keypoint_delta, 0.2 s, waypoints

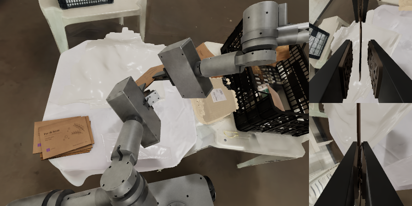R 89 434 322, -47 80 38, 63 60 -50, 1. L 45 430 262, 16 53 83, 62 61 -50, 15. Camera 725, 16 88 45, 98 -18 0

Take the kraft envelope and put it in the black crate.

R505495498504502497498497501 L498496493507507494491491506
